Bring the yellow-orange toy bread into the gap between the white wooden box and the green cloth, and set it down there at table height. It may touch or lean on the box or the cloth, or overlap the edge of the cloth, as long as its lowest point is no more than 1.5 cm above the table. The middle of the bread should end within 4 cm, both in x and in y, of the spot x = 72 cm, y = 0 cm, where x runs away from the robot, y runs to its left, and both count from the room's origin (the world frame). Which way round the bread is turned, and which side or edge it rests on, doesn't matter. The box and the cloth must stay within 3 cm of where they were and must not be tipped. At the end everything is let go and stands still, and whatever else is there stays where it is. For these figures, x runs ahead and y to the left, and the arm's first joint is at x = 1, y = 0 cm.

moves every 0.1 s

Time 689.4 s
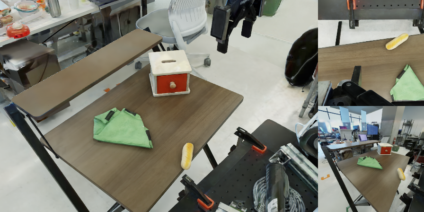C541 R540582394504600500429503430089e618497307

R495513500500504500500
R490526499500508500500
R486536499500512501500
R487534500500514501500
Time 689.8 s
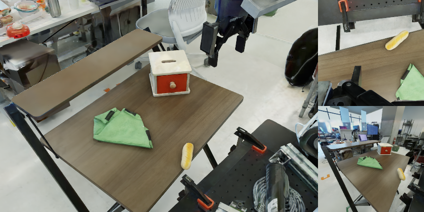C541 R537592394503600499420502440089e615496310

R489531500500514501500
R488532500501514500500
R487533500501514501500
R488533499501514501500
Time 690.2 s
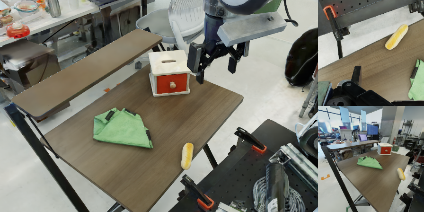C541 R532606394502600500409502458089e608494315

R489533500500514501495
R489533500500514500495
R489533500500514501492
R489533500501514501500
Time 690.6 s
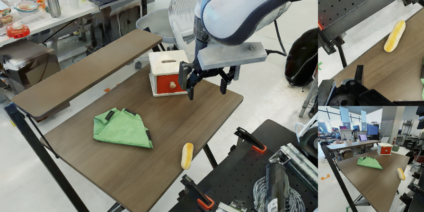C541 R529618394502600499403501475083e602493322

R490534499501514501491
R490534500501514500500
R491534501501514500492
R491533501501514500500
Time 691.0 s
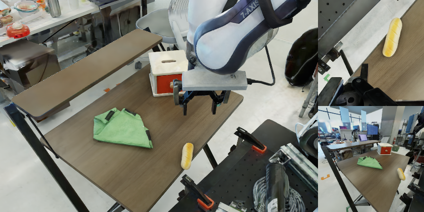C541 R524633393501600499400501499071e592494333

R491533500500514500493
R492534501501514500500
R492534502501512501495
R493531501501509501500
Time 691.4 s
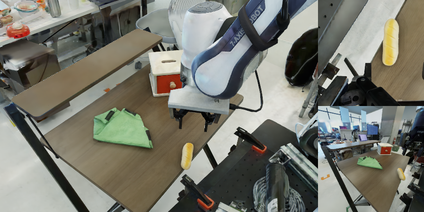C541 R522647393500600500402500518065e584497344

R495520501500505500500
R496515502
R497514501
R497516500
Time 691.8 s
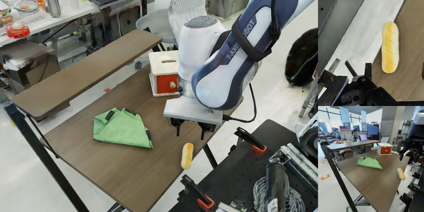C541 R521654393500600499402501521065e580500350

R498512501
R498507502
R498507500
R498508500
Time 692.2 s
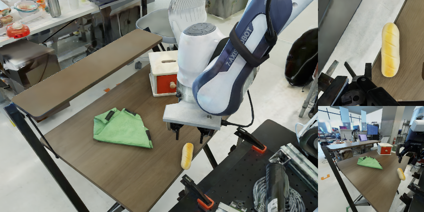C541 R520658393500600500402501521065e578502354

R499508501
R499508501
R499508501
R498505501
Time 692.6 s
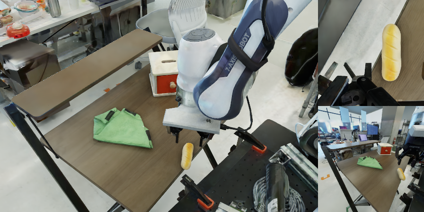C541 R520661393500600499402501521065e576503356

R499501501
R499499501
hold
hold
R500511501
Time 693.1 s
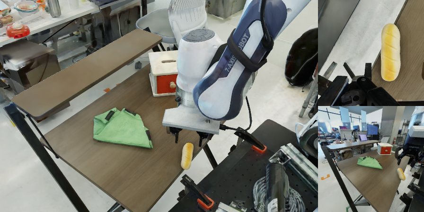C541 R520661393500600500402501521065e575504357

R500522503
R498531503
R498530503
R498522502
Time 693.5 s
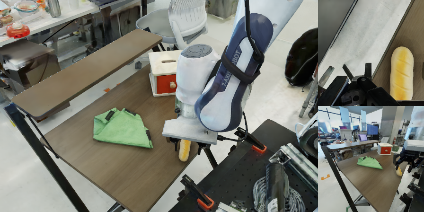C541 R520672393501600499402501521065e569510363

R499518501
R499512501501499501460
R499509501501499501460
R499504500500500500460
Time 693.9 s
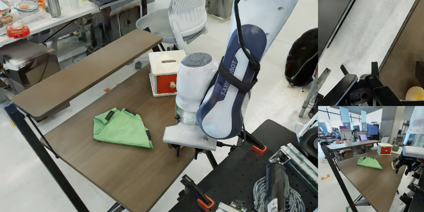C541 R520676394500600500402500520051e565513365

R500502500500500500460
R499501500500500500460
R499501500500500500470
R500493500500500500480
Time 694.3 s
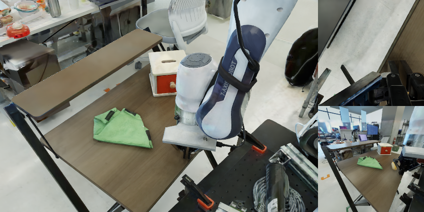C541 R520676394500600500402500520005e566513365

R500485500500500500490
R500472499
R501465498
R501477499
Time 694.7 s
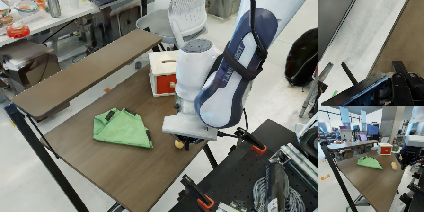C541 R519666394500600501402500520000e571507360

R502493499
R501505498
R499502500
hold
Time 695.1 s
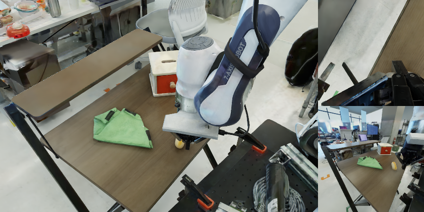C541 R520666394500600500402500520000e572506359

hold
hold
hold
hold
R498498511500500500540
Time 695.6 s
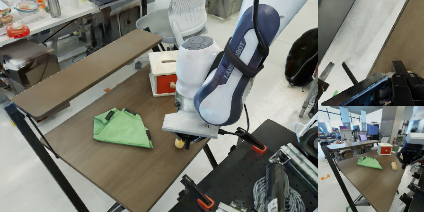C541 R519665394500600500402500520002e573506360

R496497524500499500540
R494496532500498500540
R493498527499499500540
R495499516499499500540
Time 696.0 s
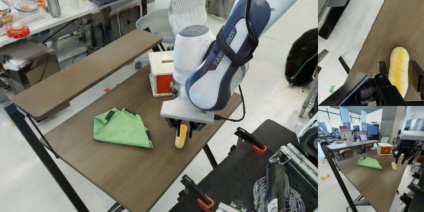C541 R518663405500600500402500518038e573507363

R496498514500499500531
R497499513500499500522
R496500513500499500512
R497500509
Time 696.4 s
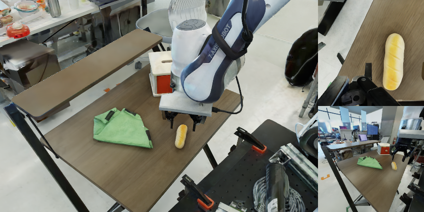C541 R517662410500600500401500517064e574508364

R497500507
R498500507
R498500508
R498500507
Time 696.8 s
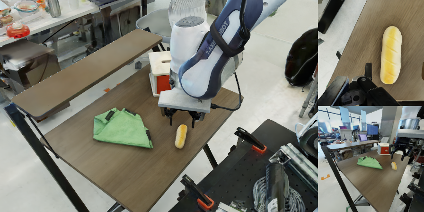C541 R516662413500600500401500517064e574509365

R497500507
R498500507
R499501504
hold
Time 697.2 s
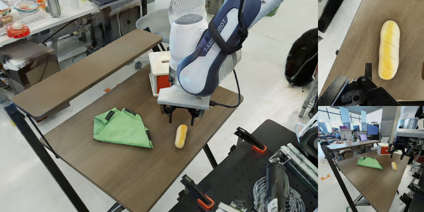C541 R516662415500600500401500517064e573510366

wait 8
R500511500500501500500
R501522499500503500500
R501529500500503500500
R501526501501503500500
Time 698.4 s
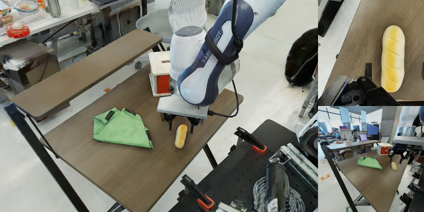C541 R516670414500600499402500521064e570514370

R500518502
R500516501
R500511501500500499460
R500508501500499499460
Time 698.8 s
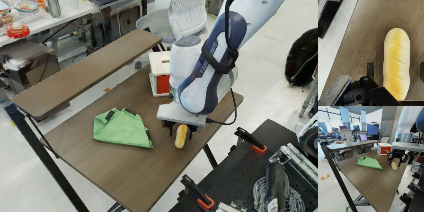C541 R516676414500600499402500522055e567518373

R500503501501499500460
R501501500501500500460
R501500500501500500461
R501500500500500499471
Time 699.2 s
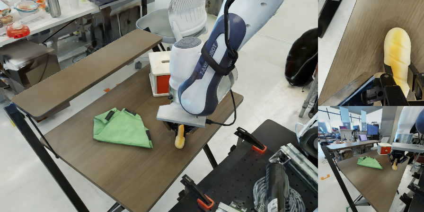C541 R516677414500600500402500521022e566518373

R501491500500500499478
R501483501500500500478
R500471500500500500478
R501466497
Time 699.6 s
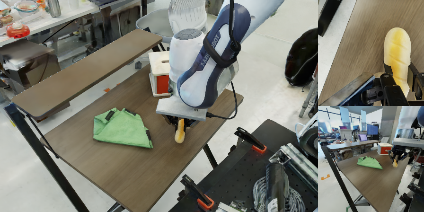C541 R516669415500600500402500522022e569514370

R501478498
R502492498
R502504498
hold
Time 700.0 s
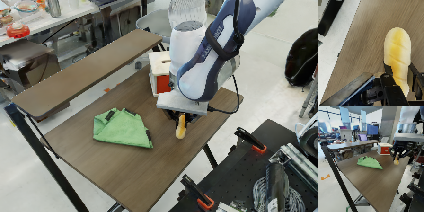C541 R516666414500600500402500522022e571511368

hold
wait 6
R491498511500499500490
R483497522500497500490
R478498529500497500490
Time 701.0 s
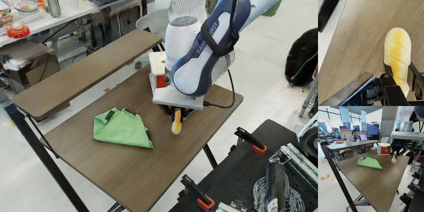C541 R512664420500600501402500519022e570513369

R479501527499497500490
R479500526499496500490
R478499527499496499490
R478500528500496499490
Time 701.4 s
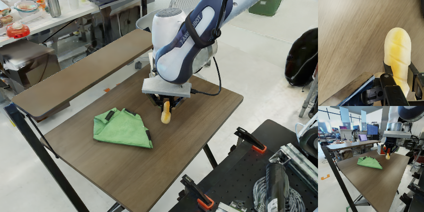C541 R503664430500600500401500513022e567518374

R479502527500496500490
R479502528500496500490
R480502528499496500490
R479504528499496499490
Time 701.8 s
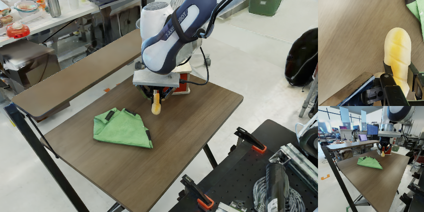C541 R495664441500600500400500507022e564526379

R479506527499497500490
R479510526
R482512523
R488510515
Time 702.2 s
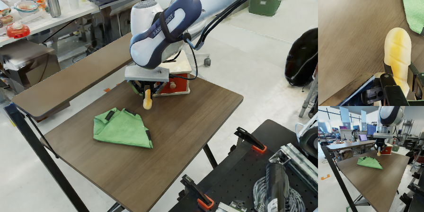C541 R487667451499600500400499505022e560535384

R492511511
R494512508
R494514508
R496510506
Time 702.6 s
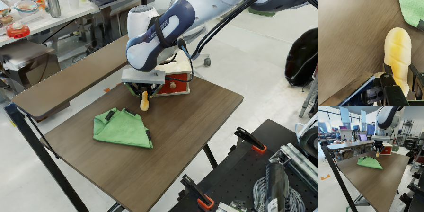C541 R485672453499600500400499505022e558541386

R498507504
R500507502
R499510502
R499509502
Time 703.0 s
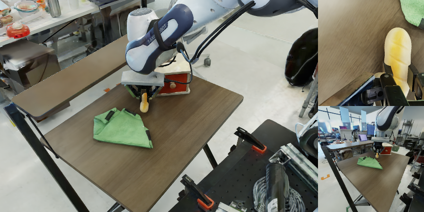C541 R484675454500600500400500505022e557543387

R499508503
R499508502
R499506502
R500503502
